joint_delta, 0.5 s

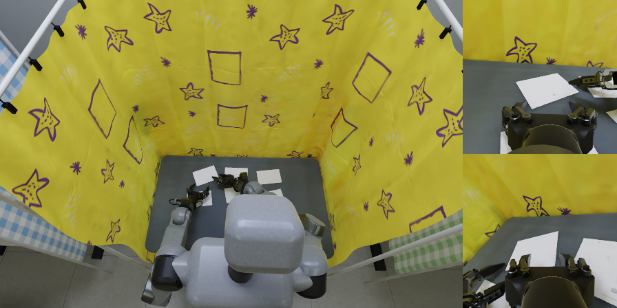R joints -27 72 -35 64 70 -14 -2, 589 139 26, 50 70 -51, 52 -71 -48, 60. L joints 70 -71 -25 -87 -21 15 7, 530 225 17, 86 -21 -47, -16 -98 15, 89. Camera -106 15 1444, 52 2 -86, 4 -100 -1

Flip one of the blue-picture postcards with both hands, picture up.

R498507496482496509488499 L494506511516494486497500
